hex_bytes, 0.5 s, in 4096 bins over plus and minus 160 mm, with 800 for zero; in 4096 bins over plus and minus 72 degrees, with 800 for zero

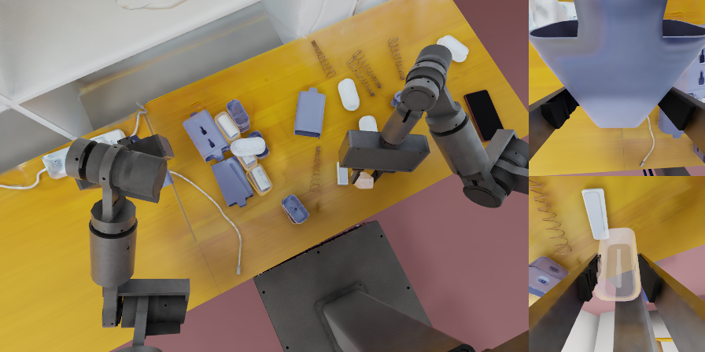R 252 785 154, -4 95 -29, 100 2 -6, 39. L -271 722 177, -7 97 21, 92 -2 39, 75. Camera 868, 1 98 20, 100 -1 0

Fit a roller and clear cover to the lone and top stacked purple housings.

88396489B7FFBC27DAA71800800800800800800A4E
